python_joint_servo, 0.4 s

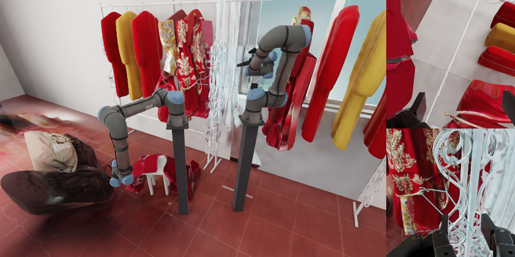R joints -93 -78 -145 15 129 -19, 427 -265 1355, 72 60 -36, 64 -77 0, 39. L joints 41 -181 -83 -82 46 58, 44 717 670, 98 -7 -17, 18 35 92, 88. Camera -1251 210 1756, 85 -3 -52, -5 -100 -2
right.servo_j([-1.615, -1.354, -2.533, 0.266, 2.255, -0.332])
right.gripper.move(0.039)
left.servo_j([0.709, -3.167, -1.443, -1.432, 0.798, 1.017])
left.gripper.move(0.088)

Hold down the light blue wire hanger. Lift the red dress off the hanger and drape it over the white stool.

finish()
